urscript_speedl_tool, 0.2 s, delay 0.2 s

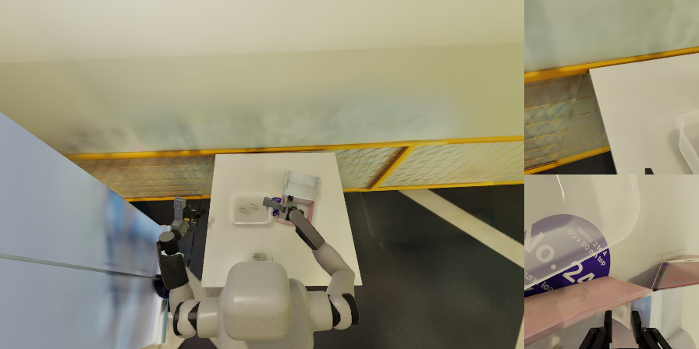R 134 1164 481, 3 80 60, 28 -58 76, 21. L -346 1074 411, 18 56 81, 98 -2 -21, 70. Camera 1227, -1 87 49, 100 1 0

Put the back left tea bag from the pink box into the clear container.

speedl(in_tool([0.000, -0.007, -0.003, 0.00, 0.00, 0.00]), a=5) # right
rq_move(175) # right
speedl(in_tool([0.000, 0.000, 0.000, 0.00, 0.00, 0.00]), a=5) # left
rq_move(0) # left
